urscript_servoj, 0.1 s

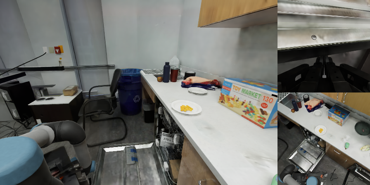R joints -121 25 59 -142 -117 110, 186 353 157, 15 -63 -76, -72 -60 36, 1. Camera 93 -335 1234, 64 68 -36, 73 -69 -1
servoj([-2.1122, 0.4384, 1.0249, -2.4804, -2.0484, 1.9227])
rq_move(251)

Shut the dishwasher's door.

servoj([-2.1108, 0.4165, 1.0597, -2.4817, -2.0600, 1.9330])
rq_move(254)
